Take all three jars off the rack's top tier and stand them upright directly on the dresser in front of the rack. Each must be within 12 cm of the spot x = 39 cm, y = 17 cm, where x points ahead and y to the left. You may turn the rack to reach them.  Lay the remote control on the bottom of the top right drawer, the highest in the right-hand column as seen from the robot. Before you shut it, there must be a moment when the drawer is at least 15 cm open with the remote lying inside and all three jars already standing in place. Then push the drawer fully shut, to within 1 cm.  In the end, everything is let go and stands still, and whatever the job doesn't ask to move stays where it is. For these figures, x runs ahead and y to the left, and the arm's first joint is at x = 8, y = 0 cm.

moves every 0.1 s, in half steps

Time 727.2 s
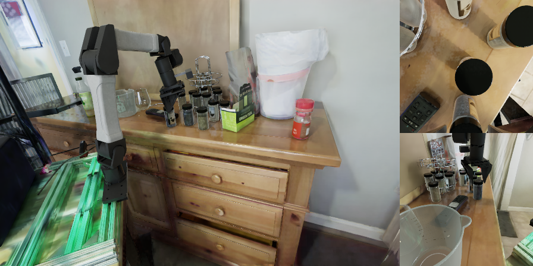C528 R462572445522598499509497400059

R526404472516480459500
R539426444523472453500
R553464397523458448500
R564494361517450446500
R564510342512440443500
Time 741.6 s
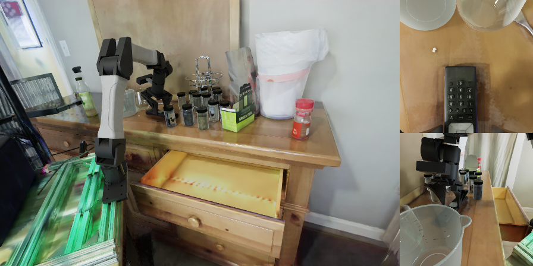C528 R445588480467591527560498580069

R493522481492500502500
R495520481492500502500
R495520481493500504500
R496512486495500503500
R498506492
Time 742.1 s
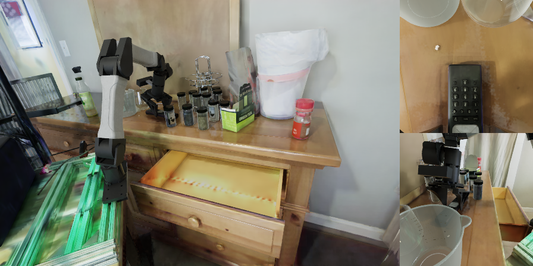C528 R444590478466591524559500580069

R498502494
R498502494
hold
hold
hold
hold
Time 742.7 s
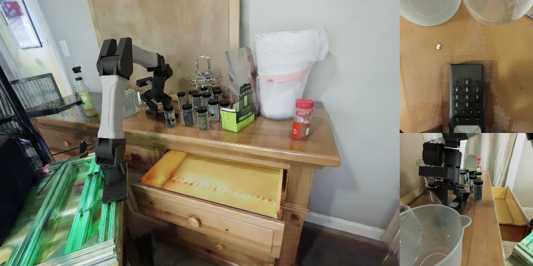C528 R444591478466591524559501580069

R498498501500500500461
R498498501500500500461
R500498500500500500476
R502498501500500500486
R501498502500500500486
R501498502500500500486
R500472500
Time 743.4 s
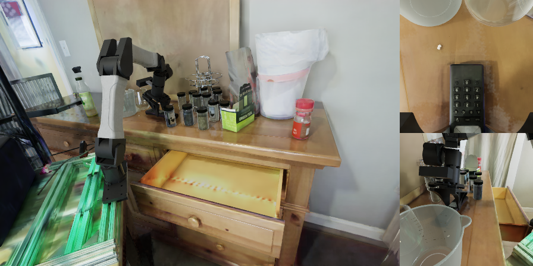C528 R443590477465591523559502581045

R500446500
R502392508
R507350519511500495490
R513334517525506491490
R517346508534512489490
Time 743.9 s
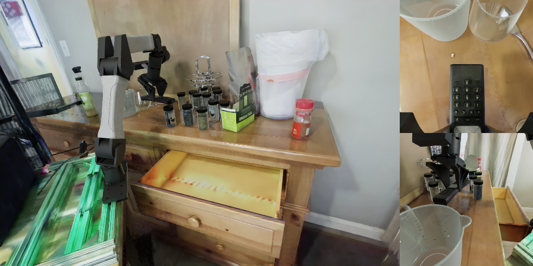C528 R443569476466591523559502580045

R527384460519538493490
R538396417508562498490
R557420379500592500490
R562454353492608502490
R563478349492618502490
